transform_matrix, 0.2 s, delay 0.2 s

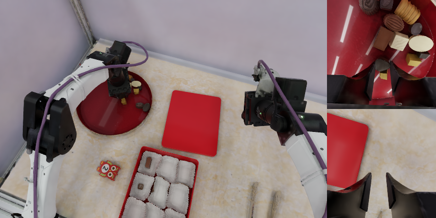R 527 -162 136, 59 26 -76, 40 -92 0, 32. L 517 309 23, 28 16 -95, 50 -87 0, 31. Camera 152 1 750, 43 15 -89, 33 -94 0
right matrix: 0.698 0.402 0.593 0.527 0.306 -0.916 0.261 -0.162 0.648 0.000 -0.762 0.136; gripper: 0.032
left matrix: 0.820 0.499 0.280 0.517 0.471 -0.867 0.164 0.309 0.324 -0.003 -0.946 0.023; gripper: 0.031

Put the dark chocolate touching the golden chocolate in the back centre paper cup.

right matrix: 0.697 0.403 0.593 0.527 0.307 -0.915 0.262 -0.162 0.648 0.000 -0.762 0.137
left matrix: 0.827 0.479 0.296 0.513 0.451 -0.878 0.160 0.303 0.337 0.001 -0.942 0.070; gripper: 0.000
